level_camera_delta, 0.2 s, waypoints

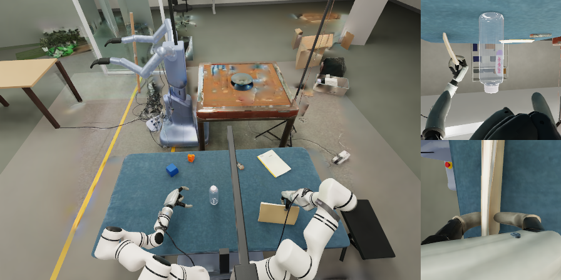R 394 1134 483, -17 86 -49, 6 50 86, 8, tips 7 104 112, -4 119 135, -16 84 83, -30 82 72, -46 85 63. L -153 1100 543, 93 24 26, -27 0 96, 93, tips 25 69 142, 32 150 143, 36 81 84, 45 81 68, 59 83 57. Camera 1236, -2 74 67, 100 3 0

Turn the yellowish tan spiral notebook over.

R499519519486497496498i500500500 L500500500500500500505t500500500i500499500
